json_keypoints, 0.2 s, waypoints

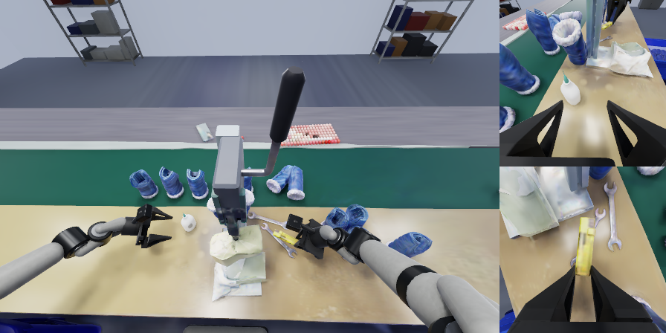R 409 -309 73, 15 46 -88, 94 -35 -2, 24. L 443 140 95, 20 -83 -52, -97 -23 -1, 71. Camera 172 -161 739, 65 3 -76, 2 -100 -2
{"right": {"points": [390.3, -363.8, 177.9, 388.0, -301.1, 73.2, 429.6, -316.6, 72.4]}, "left": {"points": [419.4, 239.3, 157.8, 398.6, 129.5, 94.7, 487.5, 150.1, 95.4]}}

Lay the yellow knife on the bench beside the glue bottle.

{"right": {"points": [360.8, -361.1, 188.2, 369.3, -299.6, 85.0, 388.3, -305.8, 84.8]}, "left": {"points": [387.4, 226.9, 168.9, 361.9, 119.5, 103.3, 451.9, 137.0, 103.6]}}
